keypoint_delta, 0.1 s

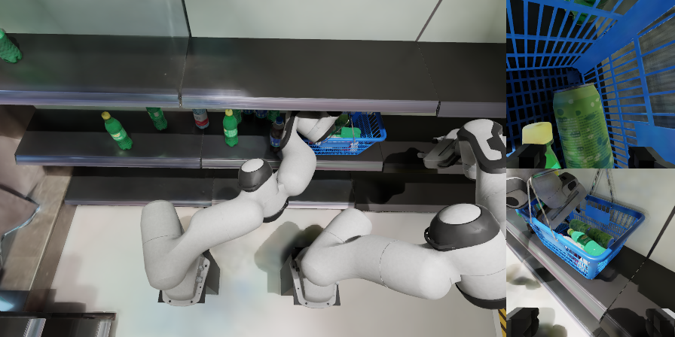R 652 873 555, -45 73 51, 75 0 66, 78. L 300 1046 831, -2 85 52, 19 -51 84, 57. Camera 1159, 1 88 47, 100 -1 0

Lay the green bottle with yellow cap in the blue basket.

R500500500 L497491492505484511499491528
